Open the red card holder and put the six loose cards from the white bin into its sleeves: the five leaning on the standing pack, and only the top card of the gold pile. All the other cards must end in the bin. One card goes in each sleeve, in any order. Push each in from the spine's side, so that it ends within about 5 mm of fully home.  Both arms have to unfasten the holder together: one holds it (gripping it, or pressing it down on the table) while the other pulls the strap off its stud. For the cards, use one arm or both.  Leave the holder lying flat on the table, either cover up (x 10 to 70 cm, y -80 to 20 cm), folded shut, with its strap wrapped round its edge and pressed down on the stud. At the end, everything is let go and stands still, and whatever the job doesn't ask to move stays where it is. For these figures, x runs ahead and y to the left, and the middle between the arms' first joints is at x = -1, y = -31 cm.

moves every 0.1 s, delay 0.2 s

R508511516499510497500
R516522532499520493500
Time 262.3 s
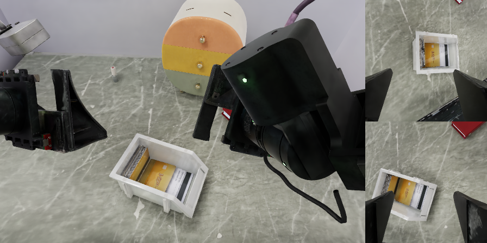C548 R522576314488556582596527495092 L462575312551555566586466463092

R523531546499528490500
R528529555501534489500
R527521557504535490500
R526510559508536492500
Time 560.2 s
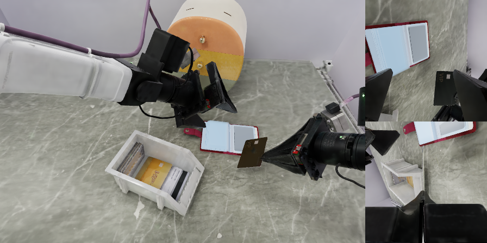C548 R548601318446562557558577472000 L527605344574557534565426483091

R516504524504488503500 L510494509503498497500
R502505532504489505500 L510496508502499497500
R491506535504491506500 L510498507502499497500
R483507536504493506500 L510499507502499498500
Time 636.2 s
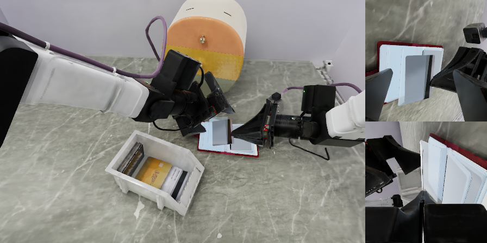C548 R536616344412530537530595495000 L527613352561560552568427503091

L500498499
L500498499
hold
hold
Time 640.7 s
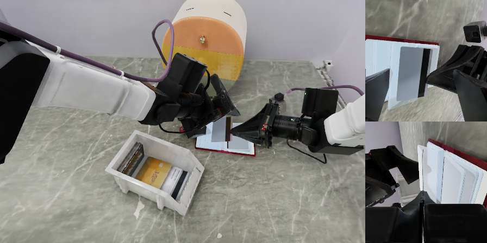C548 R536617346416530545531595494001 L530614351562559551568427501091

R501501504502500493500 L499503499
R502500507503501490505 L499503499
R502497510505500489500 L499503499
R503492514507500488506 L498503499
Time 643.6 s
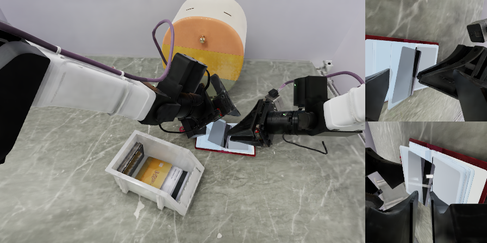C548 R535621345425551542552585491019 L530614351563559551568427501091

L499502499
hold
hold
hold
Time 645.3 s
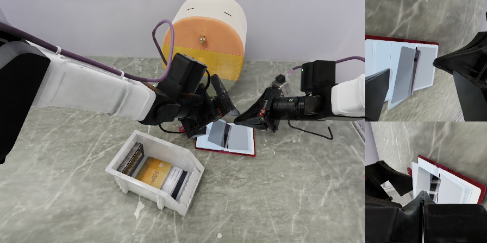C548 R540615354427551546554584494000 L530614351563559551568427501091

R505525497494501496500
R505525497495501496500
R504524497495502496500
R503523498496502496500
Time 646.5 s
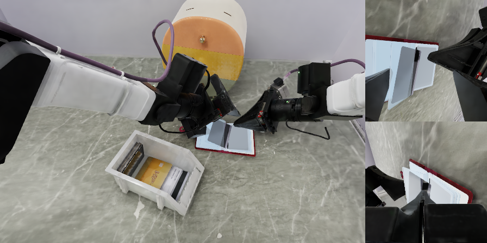C548 R541621355429555545557582490000 L530614351563559551568427501091

R501502498
R500501497
R499501497
R499500498
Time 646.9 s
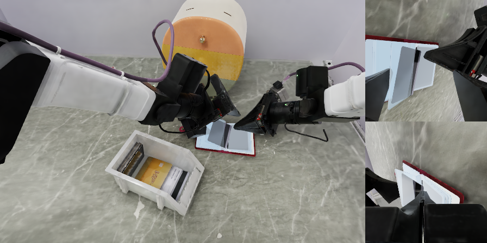C548 R541622354430556545558581489000 L530614351563559551568427501091

R499500498
R500500498
R500500498
R500500498
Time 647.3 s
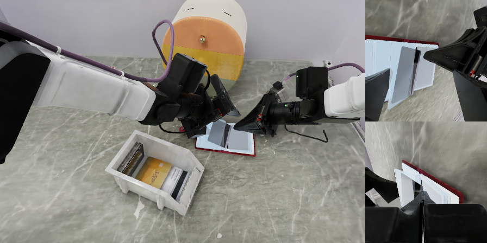C548 R541622354430555546558581490000 L530614351563559551568427501091

R499500498
R499500498
R498500498498499500500
R497501497
R495501497
R494502497
R492502497
R490502497
R488501498
R488501498
R489500500
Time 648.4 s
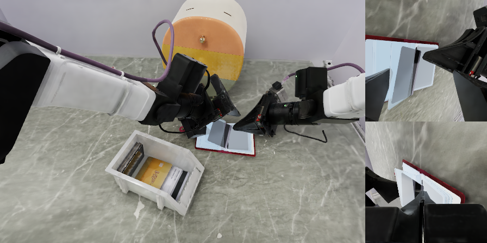C548 R540623354430555545558581490000 L530614351563559551568427501091

R491500501
R491499501
R492499502
R492498502
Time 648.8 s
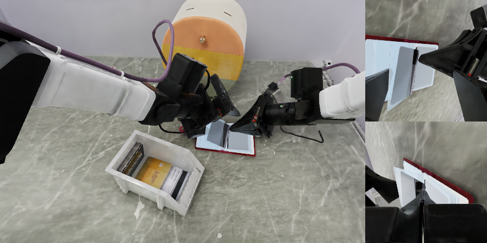C548 R538623353429556544558581490000 L530614351563559551568427501091

R492498503
R493498503
R494498503
R495497504
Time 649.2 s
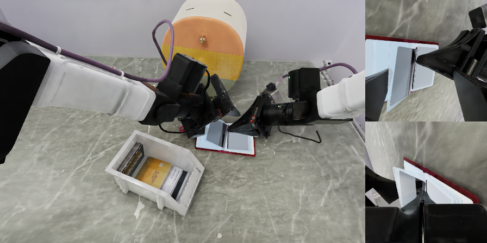C548 R536623353430556543558581489000 L530614351563559551568427501091

R496496505
R497496505
R497496504
R497496504
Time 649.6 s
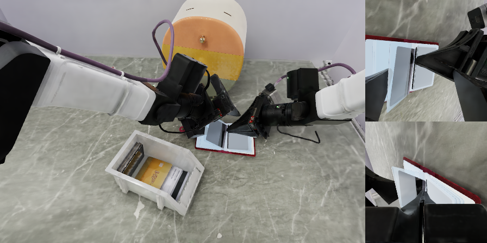C548 R536623353430557543558581488000 L530614351563559551568427501091

R498496504
R498496504
R499496503
R499496503
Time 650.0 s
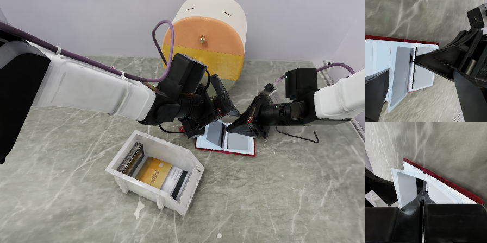C548 R536623353430557544558580488000 L530614351563559551568427501091

R500497502
R500497502
R500497502
R500497502
R500497502
R500497502
R500497502
R500497502
R500497502
R500498501
hold
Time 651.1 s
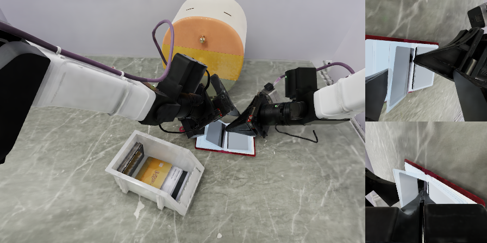C548 R535623354430557544558581488000 L530614351563559551568427501091

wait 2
R501500500
R501501500499500500500
R501502500
R502503499
R501503498
R500503498
R499503497
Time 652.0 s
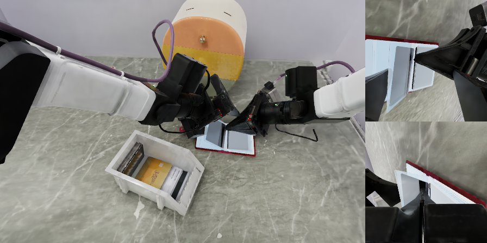C548 R535623354430556544558581489000 L530614351563559551568427501091

R498503497499499500500
R497502497
R496502497
R495502496
R495502496499498500500
R497502497
R498502497
R499502498
R499502498
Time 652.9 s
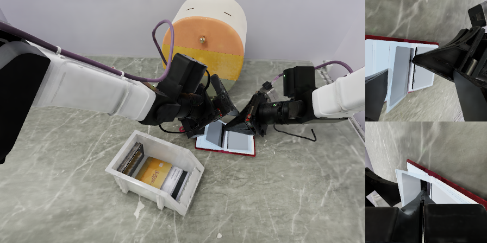C548 R534622354430556544558581489000 L530614351563559551568427501091

R499502498
R499502497
R499502497
R499502497
R499502498
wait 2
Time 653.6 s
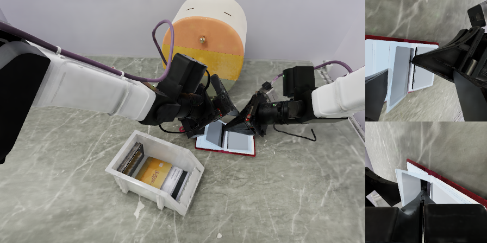C548 R534623354430557543558581489000 L530614351563559551568427501091

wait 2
R500502499
R500503498
R500505498498500500500
R500506498
R499505498
R498505498
R497505497
R497505497498499500500
R496504497
R496504497
R495504496
R495504496499499500500
R496504496
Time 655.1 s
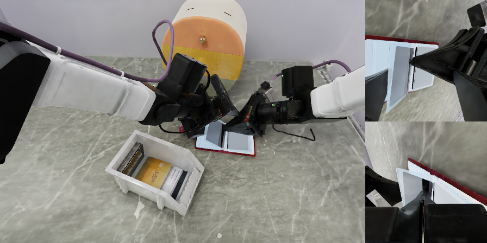C548 R533622353429556542558581490000 L530614351563559551568427501091

R496504497
R496505497
R497505497
R497505497
R498505497
R498504497
R498504497
R498504497
R498504497
R498504497
R498504497
R498504497
R498504497
R498504497
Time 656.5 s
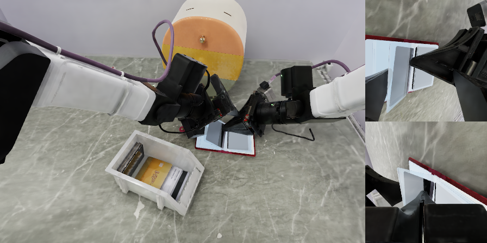C548 R533622353429556542558581491000 L530614351563559551568427501091

R499504497
R499504497 L498501501
R498504497 L497501502
R499504497 L496501503
R498504497 L495501504500499501500
R498504497 L494502505
R498504497 L494502505
R499504497 L493502506
R499504497 L492502506500498501500
R498504497 L492503506
R499504497 L492503506
R499504497 L492503506
R499504497 L492502506
R499504497 L493503506
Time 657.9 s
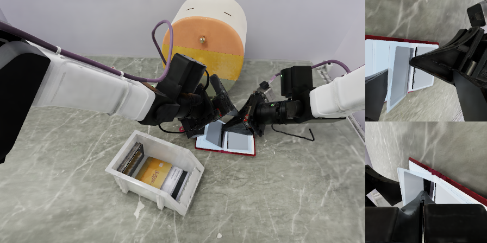C548 R532622353429556542558581491000 L530614351563558551567426501091

R499504497 L493503506
R499504497 L493503506
R499504497 L493502506
R499504497 L492503506
R499504497 L492503506
R499504497 L492503506
R499504497 L493502506
R499504497 L493503506
R499504497 L493501506
R499504497 L492500507
R499504497 L492499507
R499504497 L492498507
R499504497 L492498507
R499504497 L492498508
R499504497 L491498508
R499504497 L491498508
R499504497 L491498508501497501500
R499504497 L491498508501497501500
R499504497 L492498508
R499504497 L493498507
R499504497 L493499507
R500504497 L493499507
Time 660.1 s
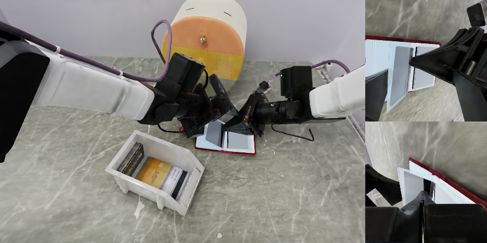C548 R532622353429556543558581492000 L530614351564558550567426501091

R500504497 L493498507501498501500
R500504497 L493498507501498501500
R500504497 L493499507501498501500
R500504497 L494499506502497502500
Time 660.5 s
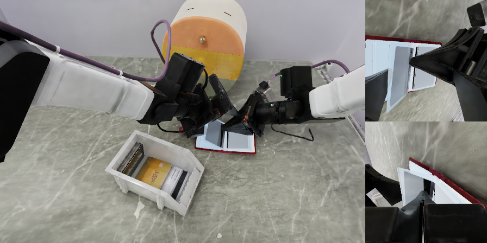C548 R532622353429556543558581492000 L530614351564558550567426501091

R501504497 L495498506502497502500
R501504497 L495498506502497502500
R501504497 L495499506502497502500
R501504497 L495498506502497502500
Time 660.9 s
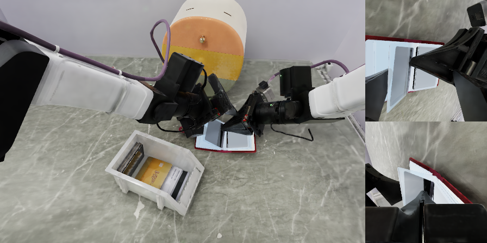C548 R532622353428555543558581492000 L529614352564559550567426501091

R501504497 L495498506502497502500
R501504497 L495498506502498502500
R501504497 L495499506502498502500
R501504497 L496498505502498501500
R501504497 L496498505502498501500
R501504497 L496498505502498501500
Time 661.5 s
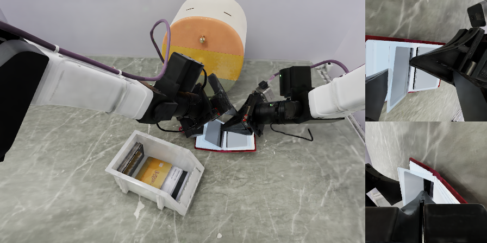C548 R532622353428555543558581492000 L529614352564559550567426501091

R501504497 L496498505502498501500
R501504497 L496497505502498501500
R501504497 L497497505502498501500
R502504497 L497496504502498501500
R501503497 L497495504502498501500
R501504497 L498494504502498501500
R502504497 L498493504503498501500
R502504497 L498493504503498501500
R501503497 L498493504
R501504497 L499493503
R501504497 L499493503
R501503497 L500494502
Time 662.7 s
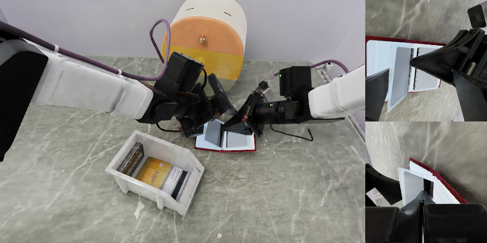C548 R532622353428555543558581492000 L529614352563559550568426502091

R501503497 L501494501
R501503497 L502494501
R501504497 L503494500
R501503497 L504494500
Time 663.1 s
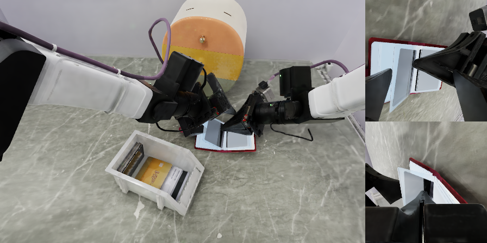C548 R532622353428555543558581492000 L528614353561560552569428502091

R501503497 L504494500
R501503497 L503495499
R501503497 L503495499
R501503497 L503495499
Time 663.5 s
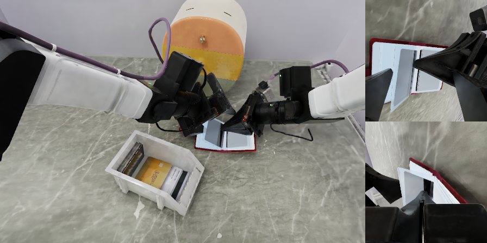C548 R532622353428555542558581492000 L528614353561560552569428502091

R501504497 L503495499
R501503497 L503495499
R501500498 L503495500
R501497499500500500500 L503495500
R501495500 L503495500
R501492501502500500500 L503496500
R504492503 L503496500
R508492504502502500500 L503496500
R510492505502503500500 L503496500
R513492506502503500500 L503496500
R515492507502504500500 L502496500
R517492508502504500500 L502496501
R520492509502505500500 L502496501
R522492510502506500500 L502496501
R519492509502505500500 L502496501
R519492509502505500500 L502496501
R517492509502505499500 L502496501
R516492510502504499500 L502497501
R516491510503504499500 L502497501
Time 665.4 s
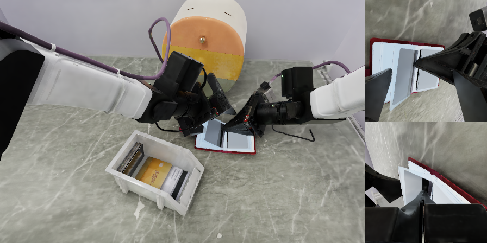C548 R533623353428555543557581491000 L528614353561560552569428502091

R516491510503504499500 L502497501
R514491510503504499500 L502497501
R510491509504503499500 L502497501
R504490509505501499500 L502497501
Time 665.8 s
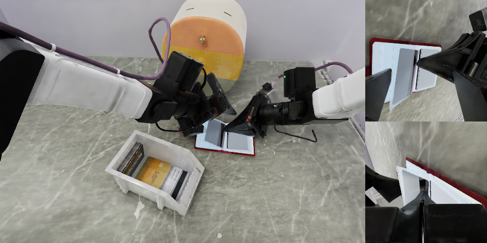C548 R536623353430557543557581487000 L528614353561560552569428502091

R501489508506500500500 L501497501
R501490508505500500500 L501497501
R501490508505500500500 L501497501
R500491507505500500500 L501497501
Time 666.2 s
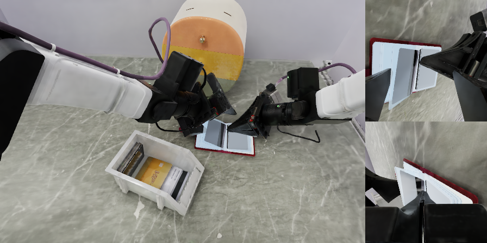C548 R537623354430557544557581486000 L528614353561560552569428502091

R499493506504500500500 L501497501
R499495505503500500500 L501497501
R499497503 L501497501
R499499502 L501498501
